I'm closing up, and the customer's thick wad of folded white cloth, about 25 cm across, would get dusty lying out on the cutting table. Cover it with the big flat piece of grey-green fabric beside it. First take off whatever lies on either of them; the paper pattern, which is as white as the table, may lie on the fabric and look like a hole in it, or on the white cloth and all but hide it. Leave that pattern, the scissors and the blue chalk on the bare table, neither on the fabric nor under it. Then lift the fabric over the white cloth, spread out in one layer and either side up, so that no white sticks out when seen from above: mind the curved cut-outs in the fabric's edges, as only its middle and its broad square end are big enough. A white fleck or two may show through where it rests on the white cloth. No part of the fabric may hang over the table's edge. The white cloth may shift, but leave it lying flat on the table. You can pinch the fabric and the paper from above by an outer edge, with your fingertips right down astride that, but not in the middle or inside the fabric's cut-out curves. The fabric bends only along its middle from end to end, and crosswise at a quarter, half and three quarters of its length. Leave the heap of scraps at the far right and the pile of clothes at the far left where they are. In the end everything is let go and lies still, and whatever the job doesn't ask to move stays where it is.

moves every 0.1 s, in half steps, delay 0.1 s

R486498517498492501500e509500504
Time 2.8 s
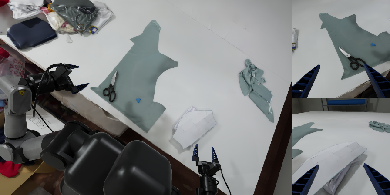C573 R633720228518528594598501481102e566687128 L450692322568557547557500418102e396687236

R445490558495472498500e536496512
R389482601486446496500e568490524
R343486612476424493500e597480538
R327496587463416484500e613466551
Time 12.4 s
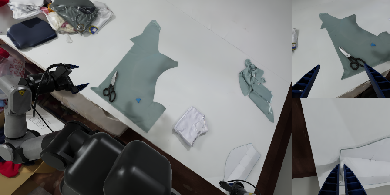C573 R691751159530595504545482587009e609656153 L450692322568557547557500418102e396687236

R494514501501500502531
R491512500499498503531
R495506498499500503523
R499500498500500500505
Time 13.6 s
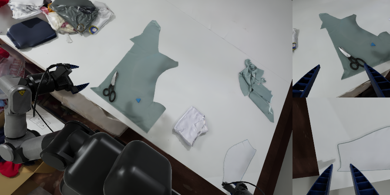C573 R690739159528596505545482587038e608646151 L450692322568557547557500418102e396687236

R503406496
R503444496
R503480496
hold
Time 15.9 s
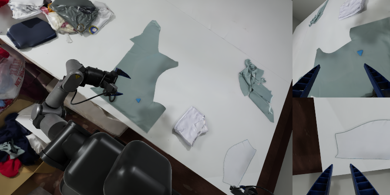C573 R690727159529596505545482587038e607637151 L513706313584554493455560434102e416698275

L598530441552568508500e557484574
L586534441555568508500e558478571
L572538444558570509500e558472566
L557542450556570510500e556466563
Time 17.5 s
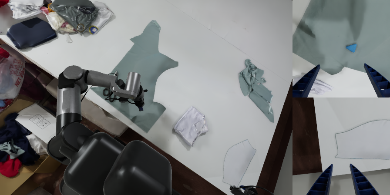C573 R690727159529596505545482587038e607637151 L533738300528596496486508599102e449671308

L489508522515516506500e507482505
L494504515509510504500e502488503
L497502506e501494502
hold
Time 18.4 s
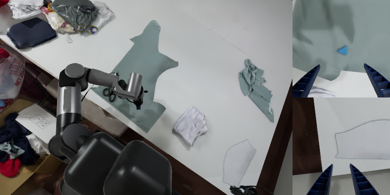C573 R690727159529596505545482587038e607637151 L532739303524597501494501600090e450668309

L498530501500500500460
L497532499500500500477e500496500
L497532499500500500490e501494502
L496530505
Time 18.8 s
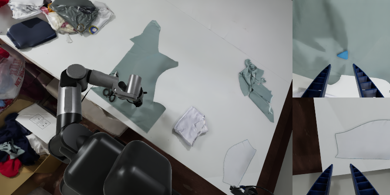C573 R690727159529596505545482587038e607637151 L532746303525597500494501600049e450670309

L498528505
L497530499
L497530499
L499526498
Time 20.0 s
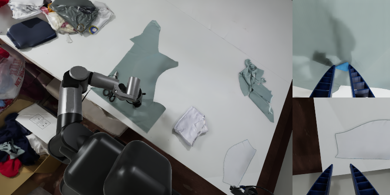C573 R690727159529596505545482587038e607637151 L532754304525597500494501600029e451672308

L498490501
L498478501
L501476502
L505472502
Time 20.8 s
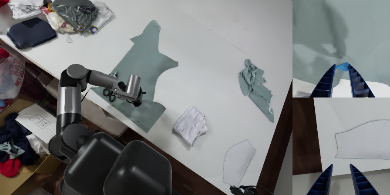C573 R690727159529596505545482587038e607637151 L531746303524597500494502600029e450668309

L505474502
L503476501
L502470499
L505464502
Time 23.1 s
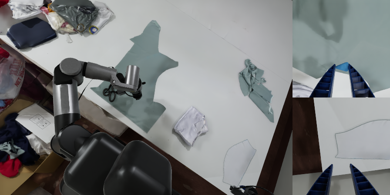C573 R690727159529596505545482587038e607637151 L524738320520598504461504592029e446656311

L362530675498400508490e450480493
L334520679501394506490e449478490
L318508670505396504490e450478489
L313496650510404501490e454480487
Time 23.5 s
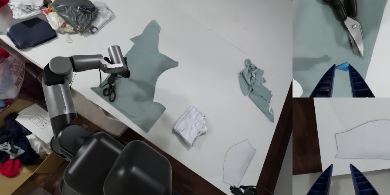C573 R690727159529596505545482587038e607637151 L493742356510598515409502541029e437652309

L326488619512418500490e461482487
L358484586510438501490e471486489
L411488550507462501490e483492494
L464496518503486501490e494496497
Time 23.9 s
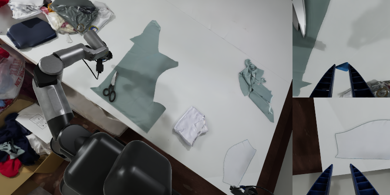C573 R690727159529596505545482587038e607637151 L466739375501597525400501497029e431649307

L489502501
hold
hold
hold
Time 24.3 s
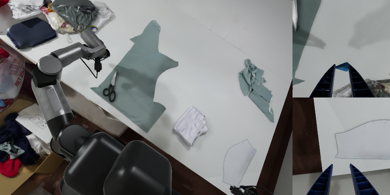C573 R690727159529596505545482587038e607637151 L465739375500597525400501496029e430650307

L500512500
L500524500
L499534498
L496534497
L497532499
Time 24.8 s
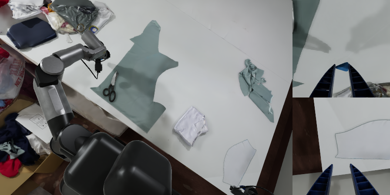C573 R690727159529596505545482587038e607637151 L465744375500597525400501496029e431652308

L499532498
L499528498
L497528499
L497530499
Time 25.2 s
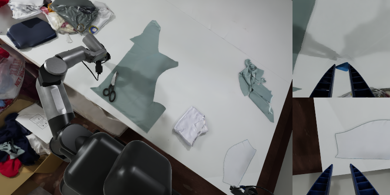C573 R690727159529596505545482587038e607637151 L465749375500597525400501496029e432654308

L499528498
L499520498
L497514499
L497508499500500500520
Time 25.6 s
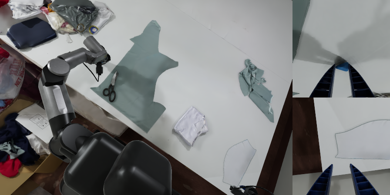C573 R690727159529596505545482587038e607637151 L465753375500597525400501496029e433656308

L497504499500500500520
L500502500500500500515
hold
hold
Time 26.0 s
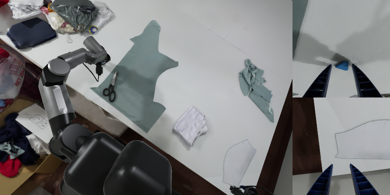C573 R690727159529596505545482587038e607637151 L465754375500597525400501495047e433657308

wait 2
L500490500
L500476500
L501466502
L499466503
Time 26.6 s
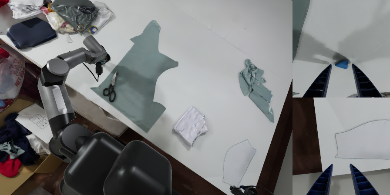C573 R690727159529596505545482587038e607637151 L464751375500597524400501496047e433655308

L501468502
L501466502
L501466502
L501466502
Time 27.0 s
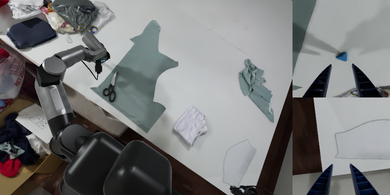C573 R690727159529596505545482587038e607637151 L464745375500597524400501496047e431652308

L501466502
L501466502
L500468500
L500478500
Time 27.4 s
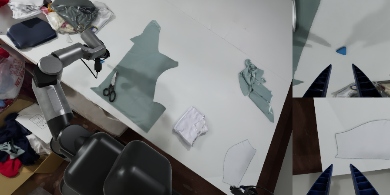C573 R690727159529596505545482587038e607637151 L464739375500597524400501496047e430649307

L501488502
L500496500
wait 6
L538508454486510499500e511500503
L606520345455532502500e532496512
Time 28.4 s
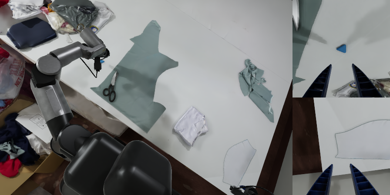C573 R690727159529596505545482587038e607637151 L466738372500598521400501497047e431648308

L641516259435554506500e553494517
L603498290447550507500e546494513
L537494406477524504500e521496504
L505500481495506503500
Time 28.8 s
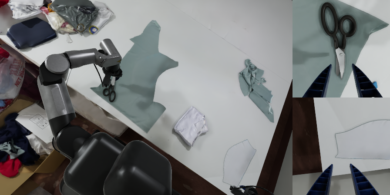C573 R690727159529596505545482587038e607637151 L486739335498599487403501525047e437647309

hold
hold
hold
hold
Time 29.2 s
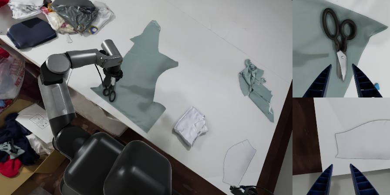C573 R690727159529596505545482587038e607637151 L486739335497599486403501525047e438647310

L500512500
L499524503
L498532501
L498532501
L498532501
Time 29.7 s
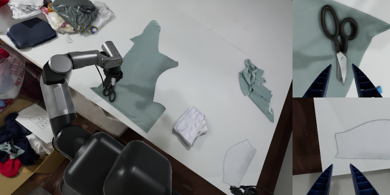C573 R690727159529596505545482587038e607637151 L486744335497599486403501525047e439649310

L498532501
L497532499
L497532499
L497532499
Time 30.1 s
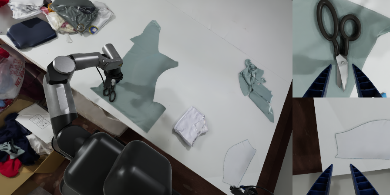C573 R690727159529596505545482587038e607637151 L486750336497599486403501525047e440652310

L497526499
L497518499
L498512501
L500508500500500500460
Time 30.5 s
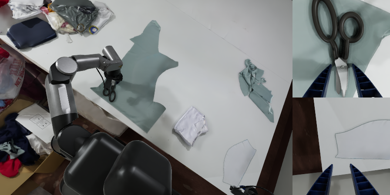C573 R690727159529596505545482587038e607637151 L486753336497599486403501525047e441654310

L500504500500500500460
L497502499500500500466
L497502499500500500473
L497504499500500500473
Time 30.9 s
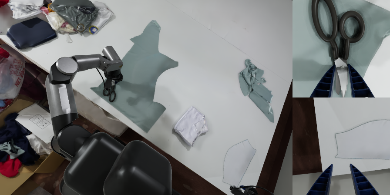C573 R690727159529596505545482587038e607637151 L486754336498599486403501525028e441654310

L497504499500500500473
L497490499
L497478499
L498478501
L504474503
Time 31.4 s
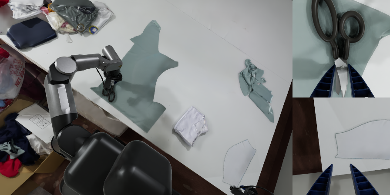C573 R690727159529596505545482587038e607637151 L485751335497599487403501526028e440653310

L503470501e498474501
L504464503e497472499
L502466503
L501466502
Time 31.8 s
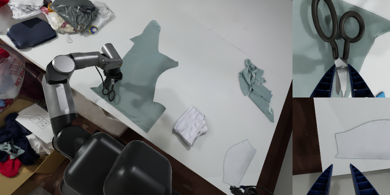C573 R690727159529596505545482587038e607637151 L485746335497599486403501525028e440649310

L503474501
L504474503
L503470501
L504466503
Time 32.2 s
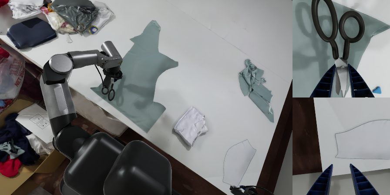C573 R690727159529596505545482587038e607637151 L485741335497599486403501525028e439647310

L504466500
L504466500
L503474501e501476497
L503486501e503482498
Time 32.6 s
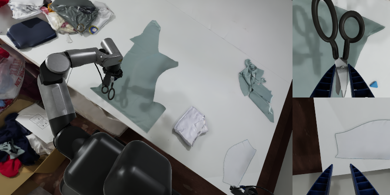C573 R690727159529596505545482587038e607637151 L486736335497599486403501525028e438644309

L499494503
hold
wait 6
L487504505498488501490e493502499
L450518521493454499490e476510495
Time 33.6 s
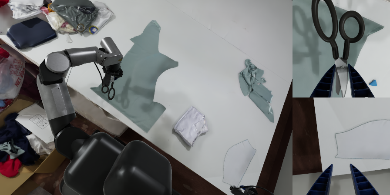C573 R690727159529596505545482587038e607637151 L485735336498599486403501523028e436643309

L397532541489410501490e452516488
L344538561489374504490e434518480
L303532570494358506490e425516473
L277520572500356509490e426510466
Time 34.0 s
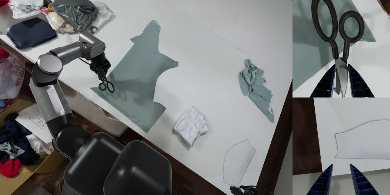C573 R690727159529596505545482587038e607637151 L459741348512598483417500444028e427645305

L276502563505370509490e436504467
L307488548508398510490e453500473
L370488526507438508490e471498482
L449496508504476503490e489498492
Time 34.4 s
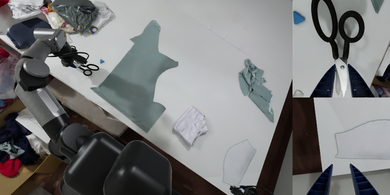C573 R690727159529596505545482587038e607637151 L421739358513599498476501403028e417646300

L491502500
hold
hold
hold
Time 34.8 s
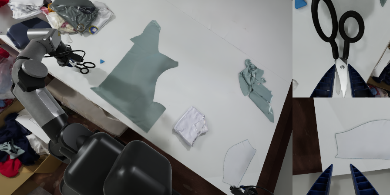C573 R690727159529596505545482587038e607637151 L420739358514599498479501402028e416646300

L500512500
L500524500
L501532497
L499532498
L498532497
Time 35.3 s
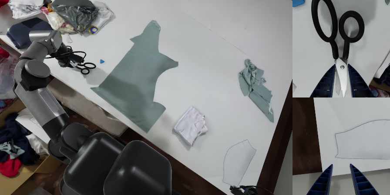C573 R690727159529596505545482587038e607637151 L420744359514599499479502402028e417648300

L498532497
L498528497
L499530498
L499530498
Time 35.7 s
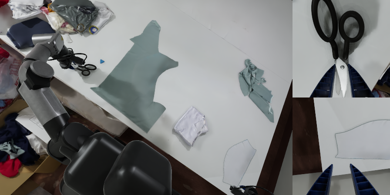C573 R690727159529596505545482587038e607637151 L420750359514599499479502402028e418652301

L501526497
L499518498
L500514500
L500508500500500500521
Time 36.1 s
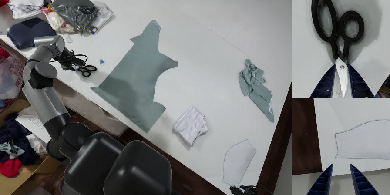C573 R691727159529596505545482587038e607637151 L420754359514599498479501402028e419655302

L499504498500500500521
L499502498500500500518
hold
hold
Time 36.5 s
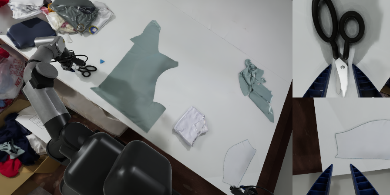C573 R691727159529596505545482587038e607637151 L420754359514599499479502402047e419655302

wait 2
L500488500
L500476500
L500470500
L500470500
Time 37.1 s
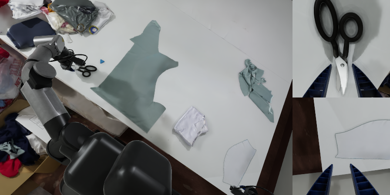C573 R690727159529596505545482587038e607637151 L420750359514599499479502402047e418653301

L500470500
L500470500498500501528
L500470500498500501528
L501470502500500500517
